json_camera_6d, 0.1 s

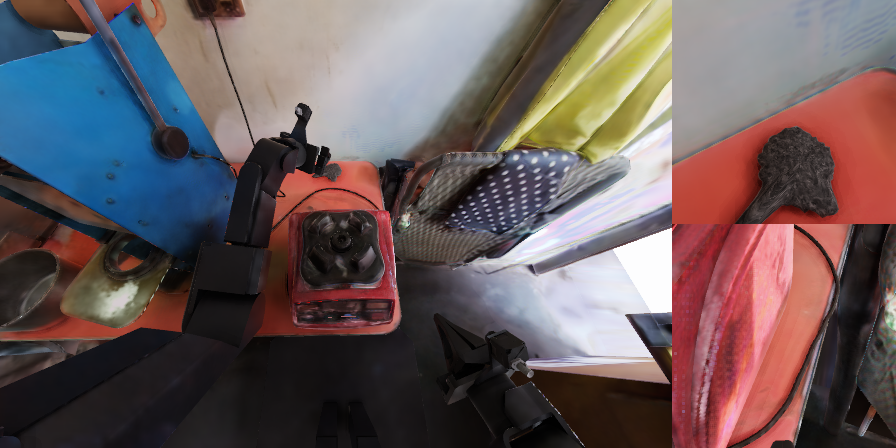R 172 162 352, -27 -52 81, 96 -25 15, 0. L -59 -195 576, 39 -34 85, 88 41 -24, 84. Base. Camera 1277, 0 -50 -86
{"right": {"position": [0.172, 0.162, 0.352], "rotation": [-0.128, -0.813, -0.567, 0.955, -0.255, 0.149], "gripper": 0.000}, "left": {"position": [-0.059, -0.195, 0.576], "rotation": [0.267, -0.844, -0.465, 0.879, 0.410, -0.241], "gripper": 0.084}, "base": [0.000, 0.000, 0.000]}

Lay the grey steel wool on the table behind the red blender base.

{"done": true}
